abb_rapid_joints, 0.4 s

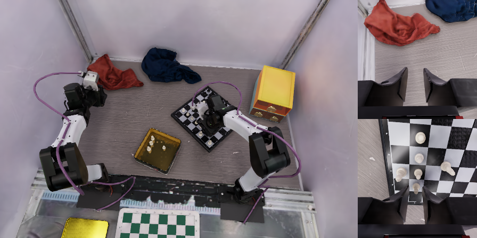R joints 26 93 57 -34 -8 -23, 281 -154 45, 23 28 -93, 78 -63 0, 28. L joints 18 71 42 3 24 12, 372 362 166, 90 -13 -41, -15 -99 0, 32. Camera -195 -34 991, 49 3 -87, 8 -100 1
T_ROB_R: MoveAbsJ [25.6,92.7,56.5,-34.2,-8.5,-23.3], vmax, fine, tool0;
T_ROB_R: g_MoveTo 27.8;
T_ROB_L: MoveAbsJ [18.0,71.3,41.9,2.9,23.9,12.1], vmax, fine, tool0;
T_ROB_L: g_MoveTo 32.0;

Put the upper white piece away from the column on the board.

T_ROB_R: MoveAbsJ [27.3,90.4,61.8,-42.2,-8.0,-21.7], vmax, fine, tool0;
T_ROB_R: g_MoveTo 27.9;
T_ROB_L: g_MoveTo 31.8;
